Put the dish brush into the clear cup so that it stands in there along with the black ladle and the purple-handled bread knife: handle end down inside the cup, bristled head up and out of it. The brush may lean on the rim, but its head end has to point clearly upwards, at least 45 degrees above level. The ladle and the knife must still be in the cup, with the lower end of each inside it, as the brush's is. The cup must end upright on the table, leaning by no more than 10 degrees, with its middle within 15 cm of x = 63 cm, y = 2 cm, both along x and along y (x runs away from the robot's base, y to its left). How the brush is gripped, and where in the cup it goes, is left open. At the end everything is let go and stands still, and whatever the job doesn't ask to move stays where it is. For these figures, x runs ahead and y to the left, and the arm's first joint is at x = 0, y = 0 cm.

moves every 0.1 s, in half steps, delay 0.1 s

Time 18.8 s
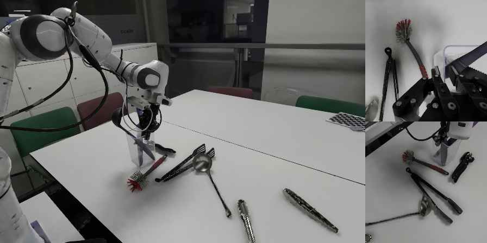C524 R453617477472594482433494574024e407501403

R545444430521464471500
R541494409526450468500
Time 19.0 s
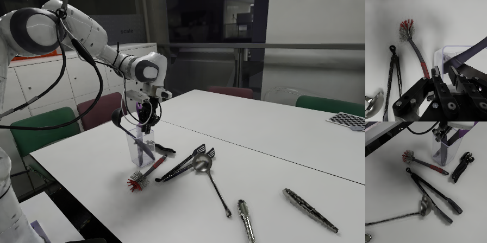C524 R456610476476596485430494571024e405497398

R529532399529444469500
R508566401531442473500
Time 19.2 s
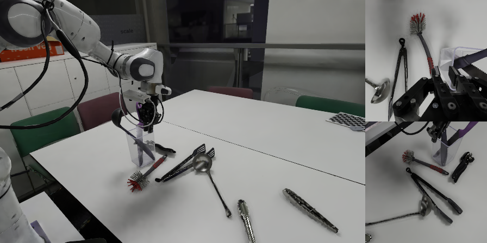C524 R459609470485598489423496563024e402492392

R493582404532442475500
R479594416531444477540
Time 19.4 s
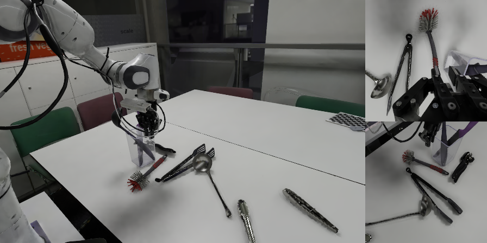C524 R460614464492600496415496553024e399489387

R469596426530448480540
R466586448528460484540
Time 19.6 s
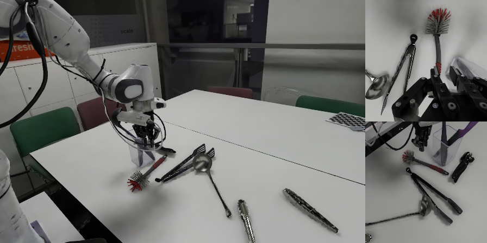C524 R459622457498600502409497541032e398487384

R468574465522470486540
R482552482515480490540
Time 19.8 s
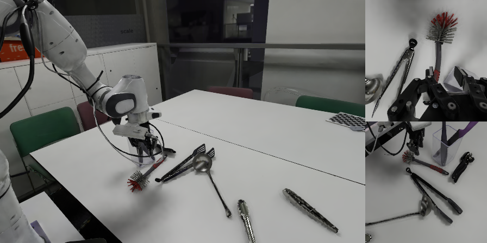C524 R456629453501600509406498533050e398487383

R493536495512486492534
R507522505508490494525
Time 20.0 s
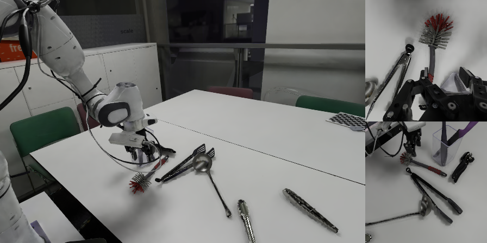C524 R453633450502599512405498530067e398487383

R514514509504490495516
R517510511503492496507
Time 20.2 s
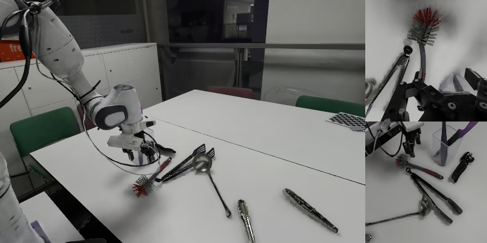C524 R452634450502599513404498529084e398487383

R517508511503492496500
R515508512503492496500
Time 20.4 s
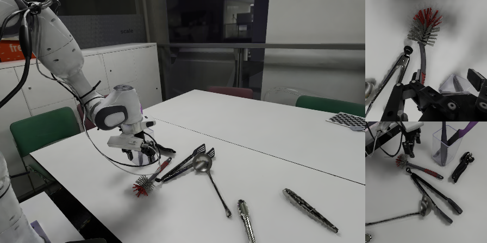C524 R452634450502599513404498529088e398487383

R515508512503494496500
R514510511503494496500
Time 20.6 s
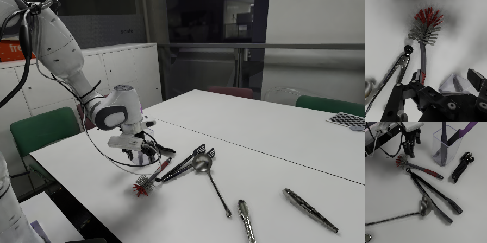C524 R452634450503599514404499528088e398487383

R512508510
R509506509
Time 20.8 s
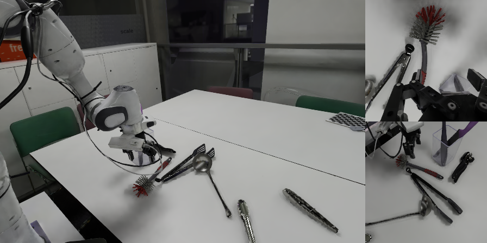C524 R453635450503599514404500526088e399487384

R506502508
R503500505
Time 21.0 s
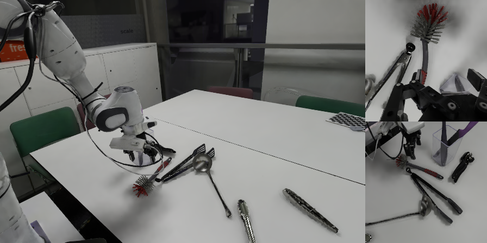C524 R454635451504599515403500526088e399488385

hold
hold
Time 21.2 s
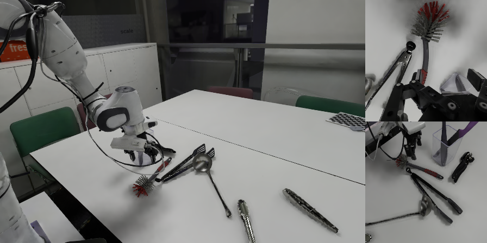C524 R454636451504599515403500525088e400488385

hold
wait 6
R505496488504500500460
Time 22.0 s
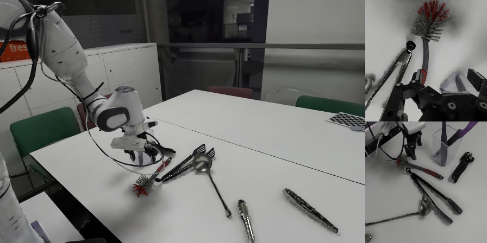C524 R454636451504599515403500525088e400488385

R512494480510498497460
R528512463520496494460
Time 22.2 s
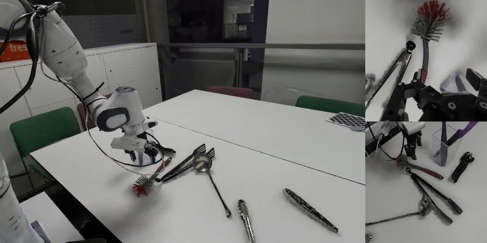C524 R455635451504599516403499526079e400488385

R533526451523494493460
R529530451519494493462
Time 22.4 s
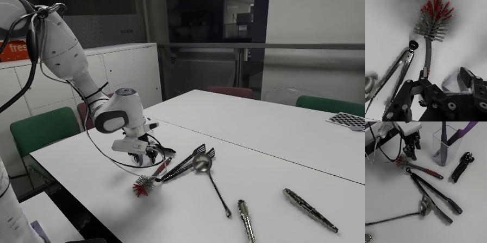C524 R456636450504597522403499525061e401488384

R521552462511494494471
R512568480505494497481
